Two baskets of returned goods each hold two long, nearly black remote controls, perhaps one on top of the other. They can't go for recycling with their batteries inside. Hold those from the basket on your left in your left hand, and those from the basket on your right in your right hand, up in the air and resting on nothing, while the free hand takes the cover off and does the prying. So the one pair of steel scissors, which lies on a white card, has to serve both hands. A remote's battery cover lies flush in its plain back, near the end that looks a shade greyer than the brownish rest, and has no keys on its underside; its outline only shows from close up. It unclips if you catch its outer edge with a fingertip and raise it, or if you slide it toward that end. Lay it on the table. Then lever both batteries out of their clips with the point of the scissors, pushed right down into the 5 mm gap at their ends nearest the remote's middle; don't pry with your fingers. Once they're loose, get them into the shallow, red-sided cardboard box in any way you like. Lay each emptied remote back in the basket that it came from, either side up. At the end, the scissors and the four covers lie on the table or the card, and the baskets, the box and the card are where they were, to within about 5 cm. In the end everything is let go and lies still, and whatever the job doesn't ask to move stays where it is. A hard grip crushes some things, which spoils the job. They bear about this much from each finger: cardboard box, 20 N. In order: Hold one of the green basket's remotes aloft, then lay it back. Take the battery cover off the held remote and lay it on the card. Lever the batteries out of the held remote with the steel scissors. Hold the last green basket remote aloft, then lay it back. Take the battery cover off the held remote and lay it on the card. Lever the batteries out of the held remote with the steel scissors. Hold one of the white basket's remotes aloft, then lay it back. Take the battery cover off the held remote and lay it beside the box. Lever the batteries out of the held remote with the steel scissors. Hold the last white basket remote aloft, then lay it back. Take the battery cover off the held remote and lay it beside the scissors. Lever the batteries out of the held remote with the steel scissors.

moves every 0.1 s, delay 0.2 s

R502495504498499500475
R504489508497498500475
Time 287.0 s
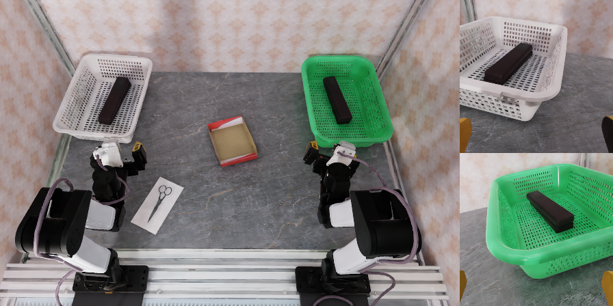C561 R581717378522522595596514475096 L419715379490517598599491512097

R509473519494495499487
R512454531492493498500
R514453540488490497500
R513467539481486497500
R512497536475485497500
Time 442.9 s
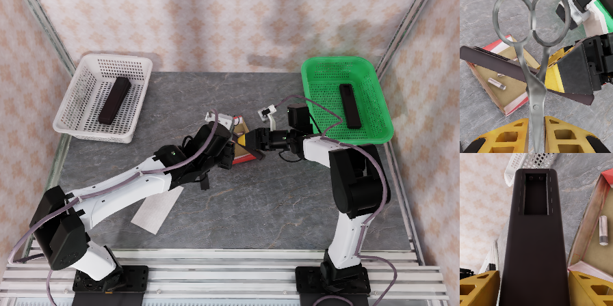C561 R510714381406531514533581548046 L503697366537568563592484464010

R533478528511510488490 L499527477482493510491
R534482526508511487490 L501526477482493510491
R535484525507511486490 L504525477481494509491
R536484527507512485490 L505526475480495509491
R537483527507512485490 L505527472479495509491
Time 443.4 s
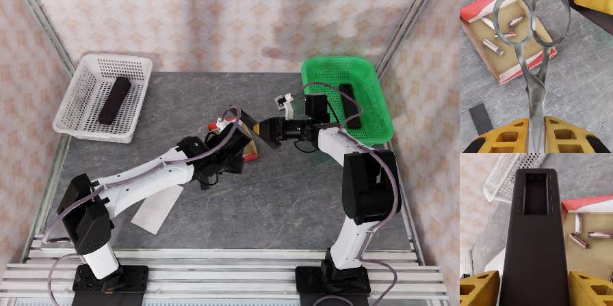C561 R525708390414542531552569550046 L506706361523584548596487476010

R537484527507512486490 L504527471480496510491
R538485527507512485490 L504527470479496510491
R540486528508512485490 L502527470479496510491
R538486528508512485490 L501526470479496510491
R539486529508512485490 L500527470480496510491
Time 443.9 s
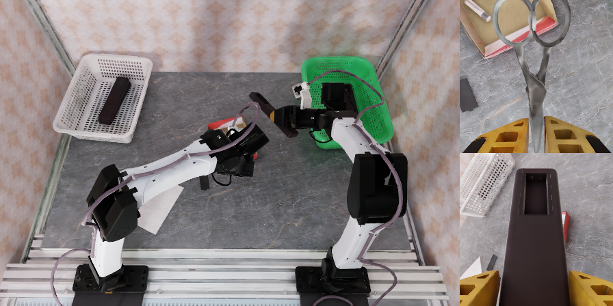C561 R538705399426552544568559544046 L510714356516593533598489483010

R540487530507513484490 L500527469481496511491
R539488530507512485490 L499526470482497510491
R541492531506513485490 L498527472484497510491
R542498531505513484490 L496528473485497509491
R541502531504513485490 L496527475487498508491
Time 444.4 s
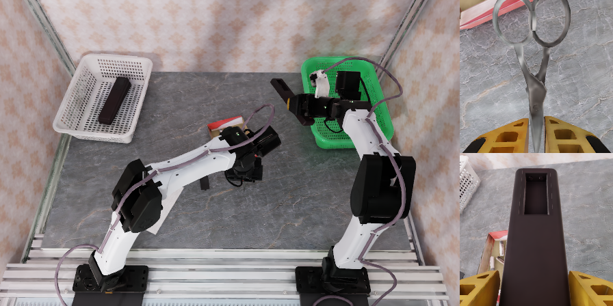C561 R552699407443558558582545536046 L514722352509598517599492490010

R542508532504514484490 L497528476489499508491
R544511533504514484490 L497528478490499507491
R543511533504514484490 L497528479492499506491
R545510536506514484490 L498528481492499506491
R546509538507514484490 L498530481493500505491
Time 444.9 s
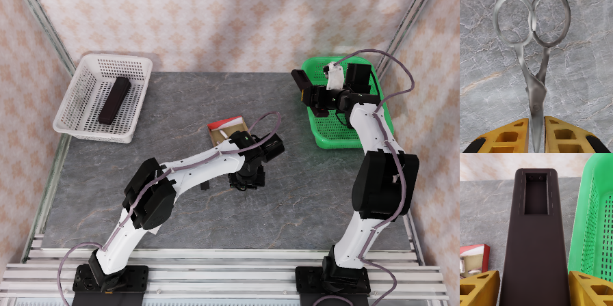C561 R566700415462564567592530523046 L515730348505600508600496493010

R545508539508514484490 L498533481493500506491
R543506539509513484490 L497529482494500505491
R538503536509512485490 L497524484495500505491
R533500533509510487490 L495519485495500505491
R529498530509509488490 L495517485495500505491
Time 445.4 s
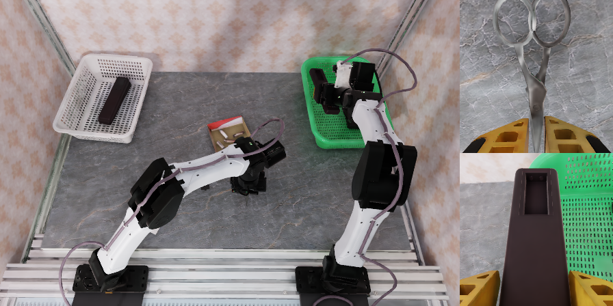C561 R579706423482568571598517509046 L516737347503600504600497493010

R526497528509507490490 L494517484495500505491
R523496526509506491490 L494516484495500505491
R521496525508505491490 L493515484495500505491
R519495524508505492490 L493514485495501505491
R518495523508505492490 L493514484495501505491
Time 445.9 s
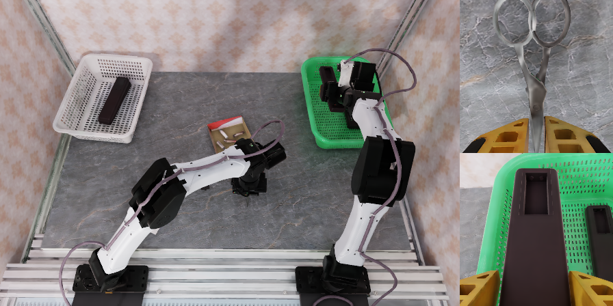C561 R586709427492567574600509502046 L517739347504600504600496494010

R518495522508505492490 L493514484495501506491
R518496522507505492490 L493512486496500505491
R515495521507504493490 L494508490497500504491
R513494519507503494490 L494503495498500503491
R511493518507503495490 L496499499
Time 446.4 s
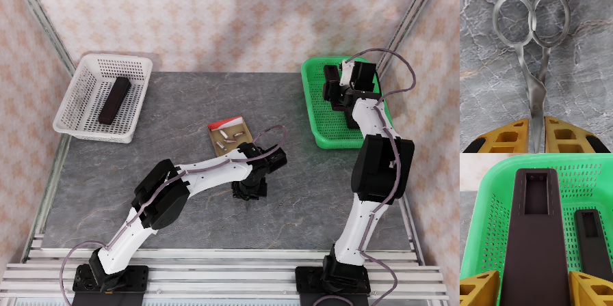C561 R589710429498566575600505499046 L517742344501600501600499493010

R510493517506502495490 L496499499
R510494517506502495490 L496499499
R510494517506502495490 L497498500
R508495514505502496490 L498499501
R506496509504502497490 L499499501
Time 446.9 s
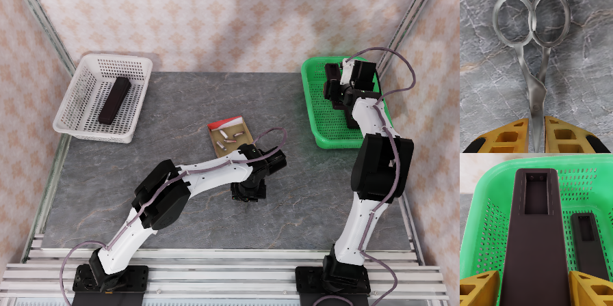C561 R591709431499565576600503498046 L516742343500600500600500493010

R503496505503501498490 L501498502
R501496503 L501499502
L501499502
L502498502
L502498502
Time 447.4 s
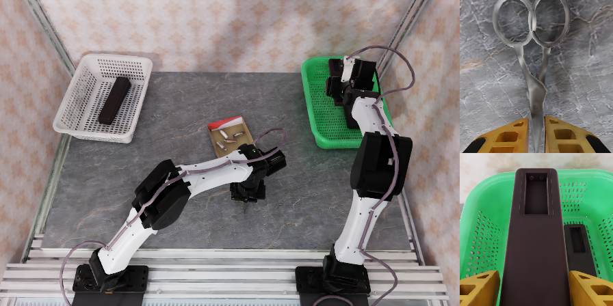C561 R593708434503562579600499497046 L515743342498600499600502493010

L502498502
L501499502
hold
hold
R499508499 L501501500
